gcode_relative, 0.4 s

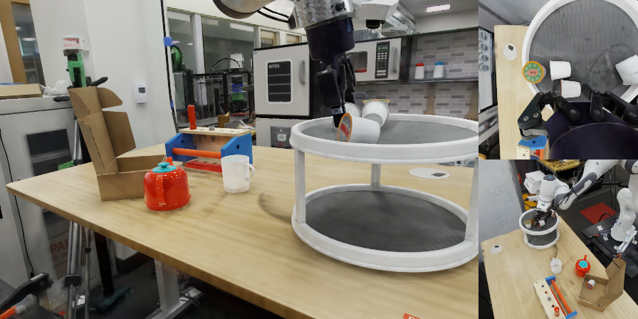R 578 -289 200, 18 -17 -97, -98 -4 -18, 69. Camera -15 -446 288, 80 54 -26, 54 -84 -6

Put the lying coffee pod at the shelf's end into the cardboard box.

G91 G1 X0.2 Y-0.4 Z1.1 A0.0 B0.0 C0.0 S28.8
